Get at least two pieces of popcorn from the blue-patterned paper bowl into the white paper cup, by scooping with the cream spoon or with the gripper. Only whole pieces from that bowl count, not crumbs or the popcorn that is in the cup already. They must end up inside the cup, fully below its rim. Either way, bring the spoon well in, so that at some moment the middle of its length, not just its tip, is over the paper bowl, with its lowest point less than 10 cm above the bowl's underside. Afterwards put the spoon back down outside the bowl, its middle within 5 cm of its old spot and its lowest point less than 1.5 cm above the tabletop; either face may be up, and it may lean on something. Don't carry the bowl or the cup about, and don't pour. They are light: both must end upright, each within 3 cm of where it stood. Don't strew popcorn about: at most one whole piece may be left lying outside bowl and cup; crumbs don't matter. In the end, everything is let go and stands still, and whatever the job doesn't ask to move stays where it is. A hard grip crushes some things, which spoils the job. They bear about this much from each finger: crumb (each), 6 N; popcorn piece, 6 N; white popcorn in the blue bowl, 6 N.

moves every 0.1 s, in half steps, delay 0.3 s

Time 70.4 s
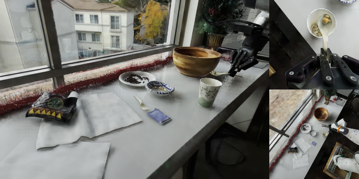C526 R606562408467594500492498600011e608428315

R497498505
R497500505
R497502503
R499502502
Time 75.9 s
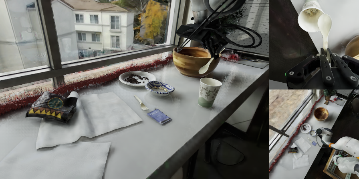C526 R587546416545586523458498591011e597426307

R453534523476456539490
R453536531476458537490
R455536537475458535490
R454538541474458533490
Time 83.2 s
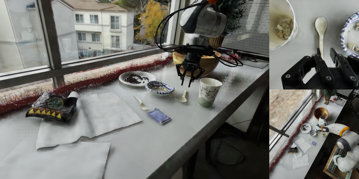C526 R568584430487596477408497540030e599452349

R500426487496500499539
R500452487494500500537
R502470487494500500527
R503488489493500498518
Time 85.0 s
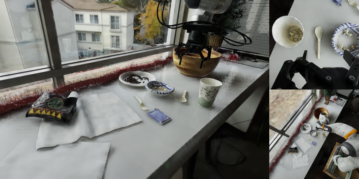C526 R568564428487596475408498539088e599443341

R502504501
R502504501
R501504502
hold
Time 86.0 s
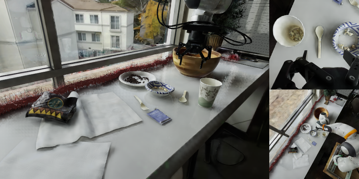C526 R568564428488596475408499539088e599443341

hold
hold
hold
hold
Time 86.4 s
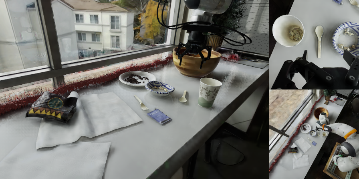C526 R568564428488596475408499539088e599443341

hold
hold
hold
hold
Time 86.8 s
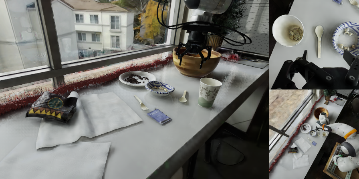C526 R568564428488596475408499539088e599443341

hold
hold
hold
hold
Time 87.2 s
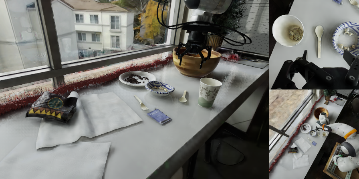C526 R568564428488596475408499539088e599443341

done
